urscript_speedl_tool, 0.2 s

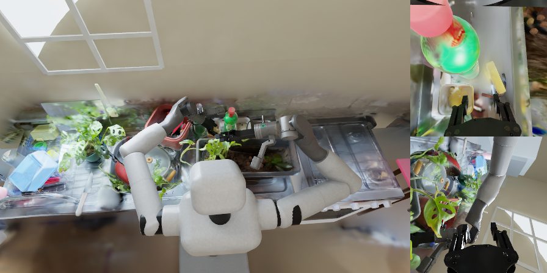R 54 803 458, -93 36 5, -36 -90 -24, 46. L 49 1102 683, 56 82 7, 10 2 -99, 49. Camera 1242, -1 87 50, 100 1 0

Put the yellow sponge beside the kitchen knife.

speedl(in_tool([0.000, 0.000, 0.000, 0.00, 0.00, 0.00]), a=5) # right
rq_move(91) # right
speedl(in_tool([0.013, 0.002, 0.136, -0.03, 0.20, -0.31]), a=5) # left
rq_move(79) # left
